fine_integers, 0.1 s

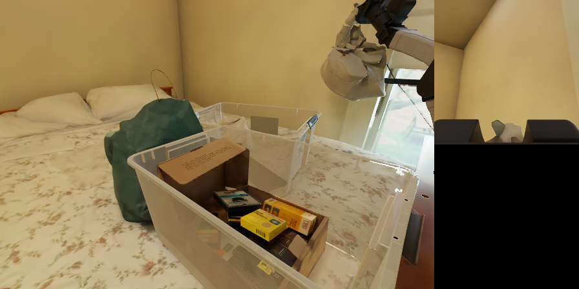R 471 -369 573, 66 -48 58, -59 -81 1, 11. Camera 99 747 423, 68 -61 -41, -67 -74 0
47084,-36930,57254,11650,-3737,22678,1108

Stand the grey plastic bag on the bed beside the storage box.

49664,-38480,53173,12577,-3967,22462,0
